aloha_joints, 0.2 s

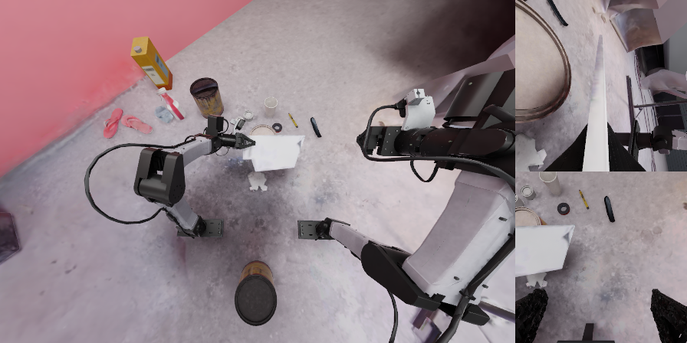R joints -13 78 110 -90 -6 -12, 270 -323 541, 54 -1 -84, 0 -100 1, 94. L joints -12 114 66 -3 64 -19, 386 41 293, 7 -94 -34, -37 -34 87, 10. Camera 64 0 907, 29 2 -96, 2 -100 -2
[-0.209, 1.993, 1.156, -0.053, 1.118, -0.330, 0.10, -0.235, 1.369, 1.925, -1.564, -0.107, -0.210, 1.00]

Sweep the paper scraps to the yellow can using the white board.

[-0.114, 2.144, 1.148, 0.573, 1.224, -0.954, 0.00, -0.235, 1.369, 1.925, -1.564, -0.107, -0.210, 1.00]
